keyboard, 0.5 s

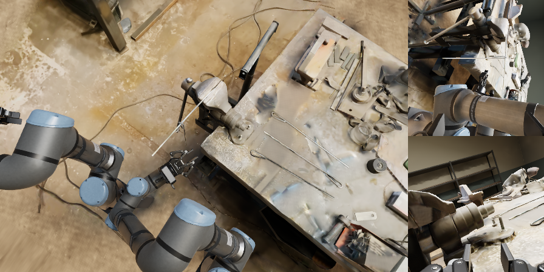R -48 1215 245, 82 1 57, 54 32 -78, 37. L -658 921 315, 87 50 0, 50 -86 -6, 88. Camera 1311, 0 96 26, 100 0 0

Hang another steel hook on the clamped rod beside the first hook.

R> d13 f4 s19 i4 e3 j2 x1
